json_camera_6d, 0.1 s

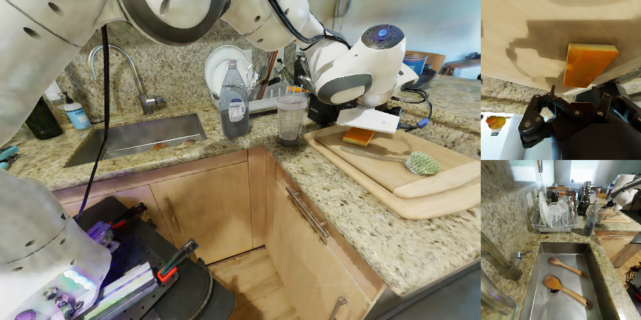R 428 -116 660, 45 36 82, -77 -30 56, 89. Camera 516, -7 -83 -55
{"arm": {"position": [0.428, -0.116, 0.660], "rotation": [-0.444, 0.885, -0.140, -0.773, -0.299, 0.559], "gripper": 0.089}}

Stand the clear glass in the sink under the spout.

{"arm": {"position": [0.391, -0.143, 0.627], "rotation": [-0.493, 0.854, -0.163, -0.759, -0.331, 0.560], "gripper": 0.082}}
